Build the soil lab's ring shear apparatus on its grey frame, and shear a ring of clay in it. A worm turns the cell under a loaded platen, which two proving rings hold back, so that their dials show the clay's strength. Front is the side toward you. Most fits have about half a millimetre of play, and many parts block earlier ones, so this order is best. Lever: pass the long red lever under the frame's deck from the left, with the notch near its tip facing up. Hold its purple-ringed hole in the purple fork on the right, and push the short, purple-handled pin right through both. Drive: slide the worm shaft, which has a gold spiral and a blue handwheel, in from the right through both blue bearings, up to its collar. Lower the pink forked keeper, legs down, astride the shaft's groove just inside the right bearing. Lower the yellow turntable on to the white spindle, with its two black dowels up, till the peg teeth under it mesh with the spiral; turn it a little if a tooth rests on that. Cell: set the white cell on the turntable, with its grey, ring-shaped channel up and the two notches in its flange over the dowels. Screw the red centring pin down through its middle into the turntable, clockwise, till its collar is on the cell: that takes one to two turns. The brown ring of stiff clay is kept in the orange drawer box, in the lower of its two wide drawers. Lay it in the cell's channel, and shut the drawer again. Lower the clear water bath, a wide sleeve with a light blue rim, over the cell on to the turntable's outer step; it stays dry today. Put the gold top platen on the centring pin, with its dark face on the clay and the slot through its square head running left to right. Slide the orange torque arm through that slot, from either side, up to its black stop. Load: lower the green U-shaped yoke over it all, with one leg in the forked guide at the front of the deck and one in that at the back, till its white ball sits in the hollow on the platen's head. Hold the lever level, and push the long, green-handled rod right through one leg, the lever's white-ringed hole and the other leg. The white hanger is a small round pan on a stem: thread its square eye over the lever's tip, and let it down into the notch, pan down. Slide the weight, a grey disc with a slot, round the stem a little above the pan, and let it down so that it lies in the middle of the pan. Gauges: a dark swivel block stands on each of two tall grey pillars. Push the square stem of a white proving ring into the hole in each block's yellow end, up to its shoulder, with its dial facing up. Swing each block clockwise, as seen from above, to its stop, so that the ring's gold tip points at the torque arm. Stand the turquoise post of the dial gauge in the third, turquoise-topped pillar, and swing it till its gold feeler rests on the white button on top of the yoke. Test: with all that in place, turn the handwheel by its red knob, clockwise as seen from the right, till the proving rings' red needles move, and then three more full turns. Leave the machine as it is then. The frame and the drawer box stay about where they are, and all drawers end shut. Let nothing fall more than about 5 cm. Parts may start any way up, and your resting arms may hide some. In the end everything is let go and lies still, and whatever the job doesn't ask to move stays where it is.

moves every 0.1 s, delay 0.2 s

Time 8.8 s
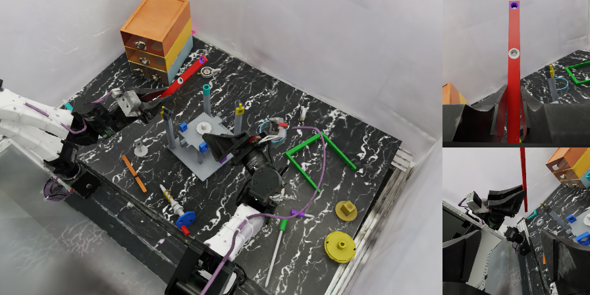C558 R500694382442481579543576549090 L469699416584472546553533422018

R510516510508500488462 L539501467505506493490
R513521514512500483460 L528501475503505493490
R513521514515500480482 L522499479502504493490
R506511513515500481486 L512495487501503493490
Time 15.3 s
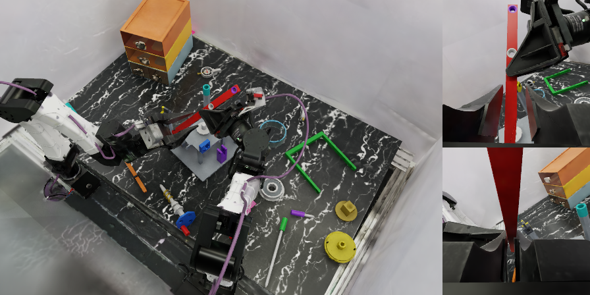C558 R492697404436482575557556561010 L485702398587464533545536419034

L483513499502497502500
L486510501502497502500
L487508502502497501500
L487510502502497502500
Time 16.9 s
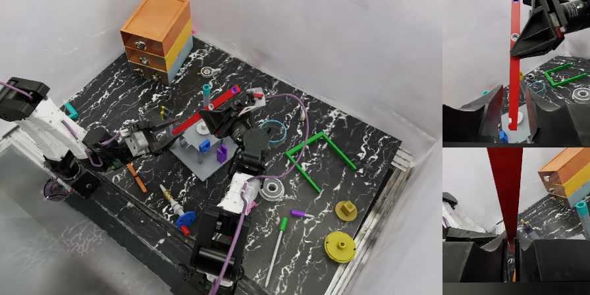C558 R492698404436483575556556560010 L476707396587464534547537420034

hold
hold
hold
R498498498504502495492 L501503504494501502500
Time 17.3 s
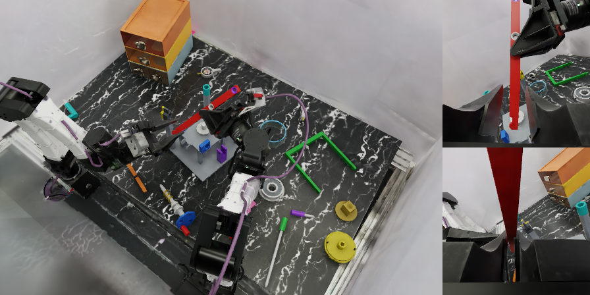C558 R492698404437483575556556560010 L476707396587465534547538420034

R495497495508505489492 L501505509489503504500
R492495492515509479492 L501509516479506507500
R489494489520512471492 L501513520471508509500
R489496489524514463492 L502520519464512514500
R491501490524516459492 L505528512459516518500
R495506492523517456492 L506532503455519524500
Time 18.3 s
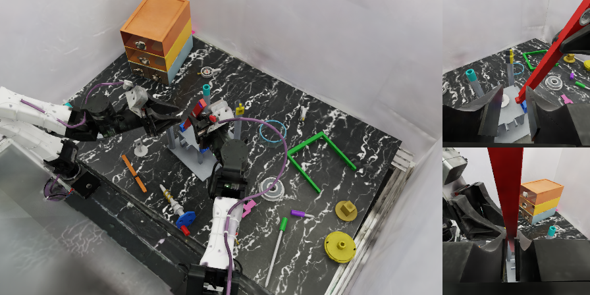C558 R484691395443484580582492557010 L475708407595497531531497405034

R504513500507509474492 L490538482452520543500
R504511502504506482492 L488535484451517543500
R502510503502504488492 L486529486450514543500
R502508503500502493492 L485521488449510540500
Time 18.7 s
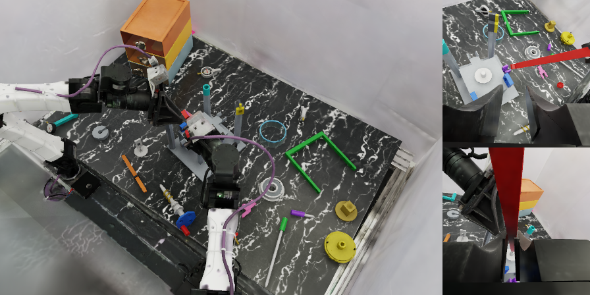C558 R483692392447489584581462546010 L476713408593536509522468408034

R500507503499501496492 L484513489448506537500
R499505502499499497492 L483507488446501534500
R498503502 L483501487445497533500
R498502501 L486492487445493530500
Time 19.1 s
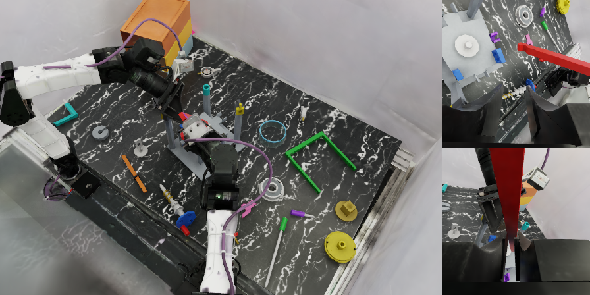C558 R485693393449491586580457543010 L477719410575564482532441426034

R497501501 L489485488445490529500
R497501501 L491477490445487527500
R497500501 L494470492444485527500
R498500501 L497465494444483526500
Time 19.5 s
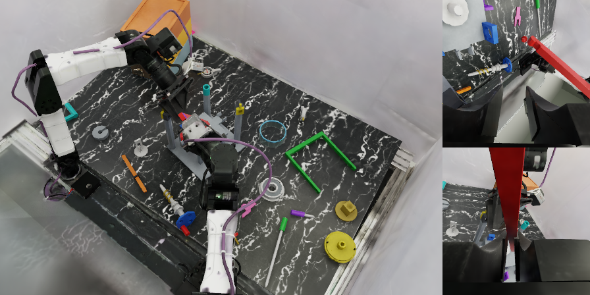C558 R485694393449492586579456542010 L476720411559567456553426459034

R498498500 L500461497444482526500
R499497500 L501461499448483524500
R499496499 L503461502452484522500
R500496500 L503465502459487518500
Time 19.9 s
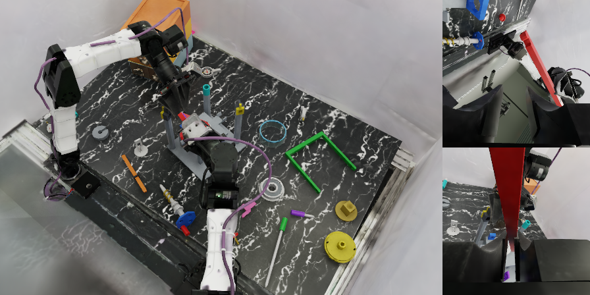C558 R484695393449493586579456543010 L477714412555556437572430501034

R500496500 L504468502464489515500
R500496500 L507477496472492512500
R500496500 L510484491478494509500
R500496500 L512491487483496507500
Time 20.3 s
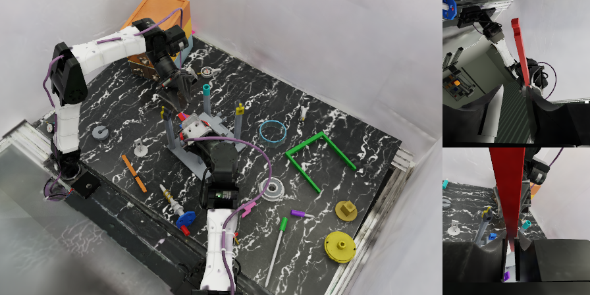C558 R484695393448493585578456544010 L479708412555543429579445528034

R500496500 L512495485487497505500
R500496500 L508490486490498502500
R500497500 L503484491493498500500
R500497500 L499480496494498498500
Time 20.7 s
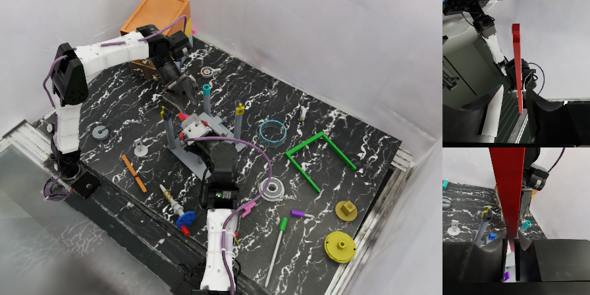C558 R484695393448493585578456544010 L483710410555539426581456537034

L497480497494499499500
L496482496494499499500
L495484496494500500500
L495485496494500500500
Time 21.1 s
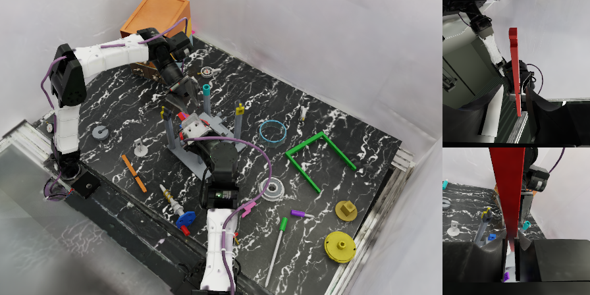C558 R484694393448493585578456544010 L484709409556538427580455539034

L496489497496500500500
L497493498497500501500
L498497500
hold
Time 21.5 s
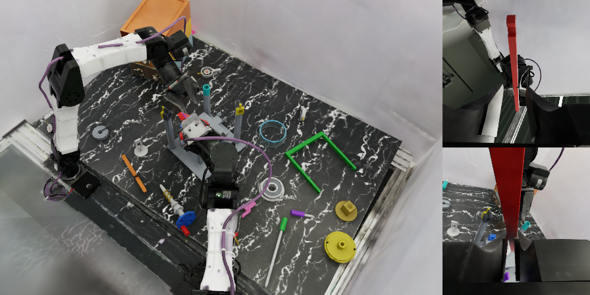C558 R484694393448493585578456544010 L484706408557535425580456541034

hold
hold
hold
hold
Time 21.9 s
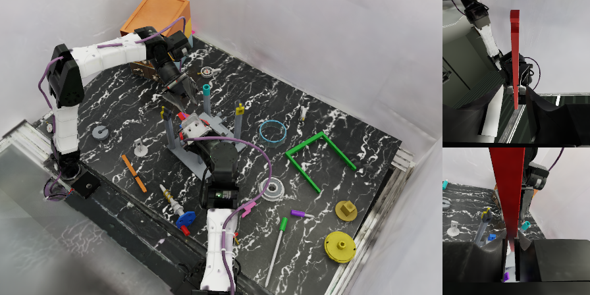C558 R484694393448493585578456544010 L483705408556534425581458541034

L501502501
L501503501
L501503500
L505505496
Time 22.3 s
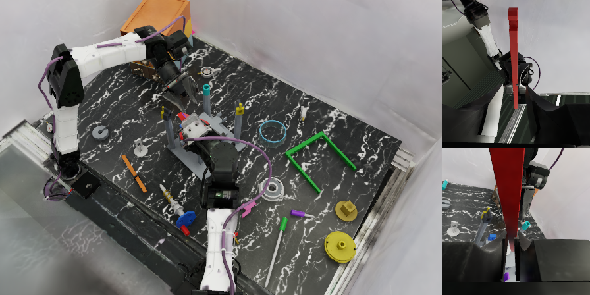C558 R484694393448493585578456544010 L483705408556534425581457541034

L508507491
L512509488
L514511483
L514509483
L513507486
L510505492502497500500
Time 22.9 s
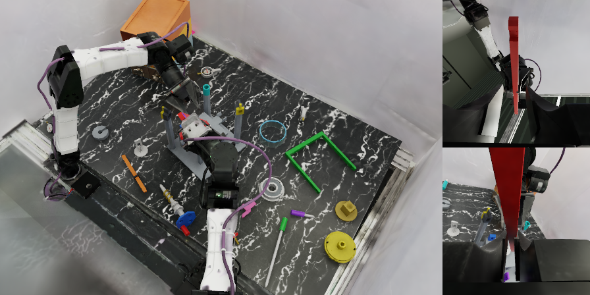C558 R484694393448493585578456544010 L486707404555533424581458541034

L509505494502497500500
L508505494502497500500
L508506493502498500500
L507506494502498500500
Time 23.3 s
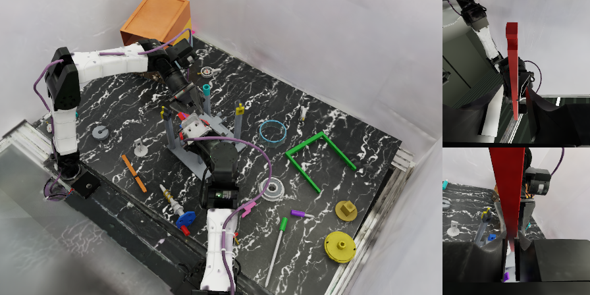C558 R484694393448493585578456544010 L488708402556532424581458541034

L507506494502498501500
L507506494503498501500
L506506494503498501500
L504505495503498500500
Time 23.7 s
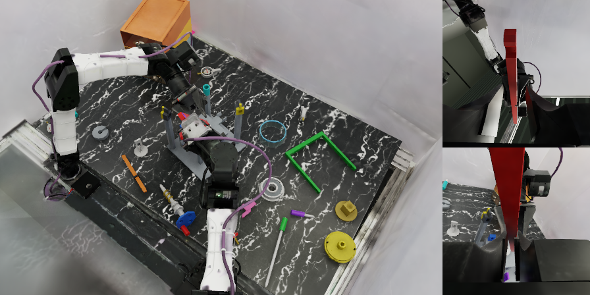C558 R484694393448493585578455544010 L490709400556532424580458542034

L503505497502498500500
L502504498502498500500
L502503499502498500500
L501503498
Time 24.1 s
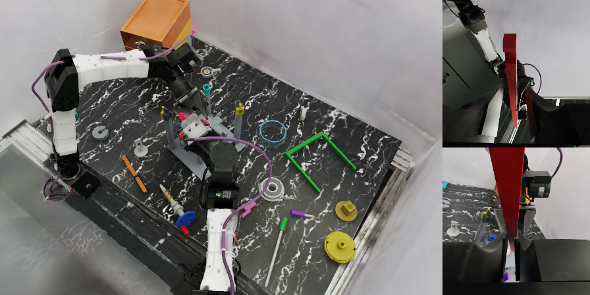C558 R484694393448493585578455544010 L491709399556532424580458542034

L501502498
L501501499502499501466
L501501500501500500466
L501502501501500501477
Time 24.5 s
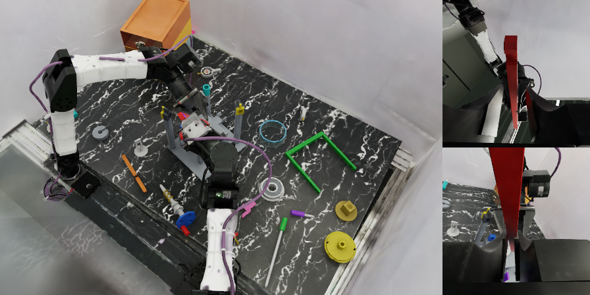C558 R484694393448493585578455544010 L491710398557533425580457542029

L501501501500500501491
L500501501500500500491
L501501501500500501491
hold
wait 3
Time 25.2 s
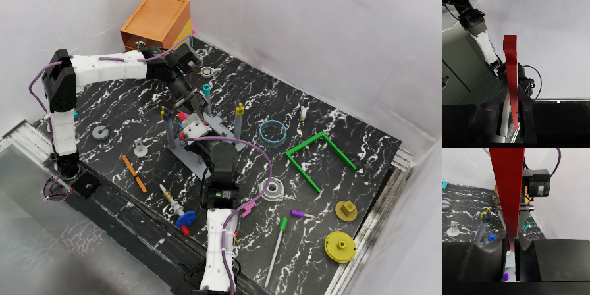C558 R484694393449492585578456543010 L491710398557534425580457542010

hold
hold
L500502500
L500502500
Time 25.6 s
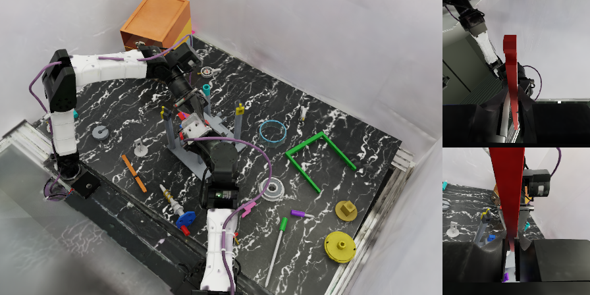C558 R484694393449492585578455543010 L491709398557534426580456542010

L500502500
L500502500
L500502500
L500502500
L500502500
R500502500500500500518 L500502500
R500502500500500500518
R500501500500500500517
hold
L500497500
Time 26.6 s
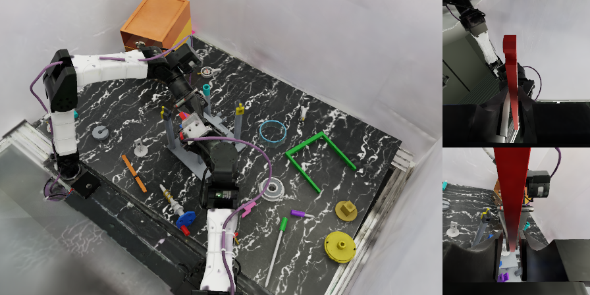C558 R484694393449492585579456543026 L491710398557535425581458542010

L500497500
L500497500
R505502492 L500497500
R510503484 L500497500
R509503484 L500497500
R511509482 L500497500
R509516485495500501500 L500497500
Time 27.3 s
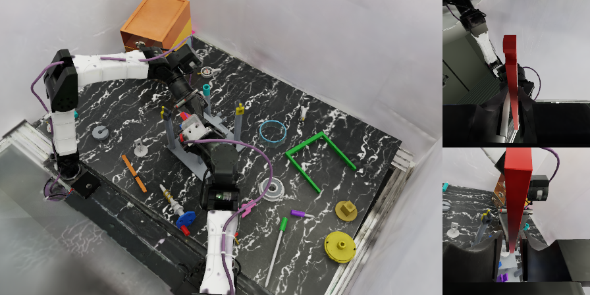C558 R485692391448490585578454542027 L491711398557535425581459542010

R511522486493500501500 L500497500
R510521487493501501500 L499497500
R507520490493500502500 L499498500
R506520492493500502500 L499498500
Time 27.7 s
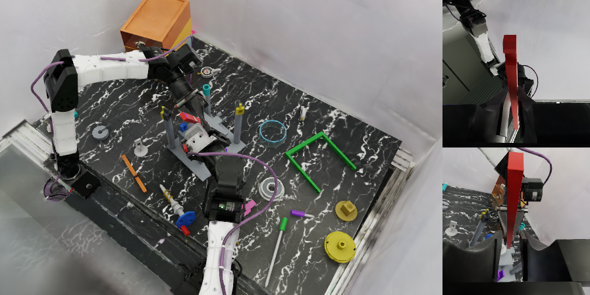C558 R487690386448488584577451541027 L491711398557535425581458542010

R507521493492500502500 L499498500
R508522493492501503500 L499498500
R507521492492501503500 L499498500
R505520494492500503500 L499498500
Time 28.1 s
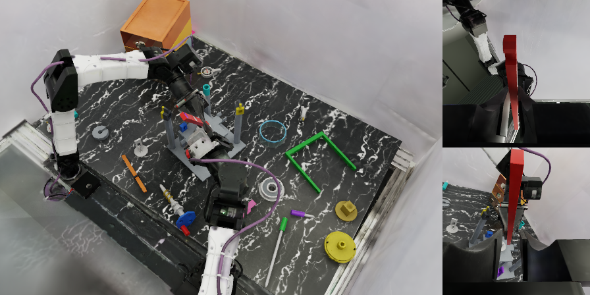C558 R489690383447488584577450541027 L491711398557534425580458542010

R504520497492500503500 L499498500
R504520500492500503500 L499498500
R504519501493501503500 L499498499
R504519501493501503500 L499498499
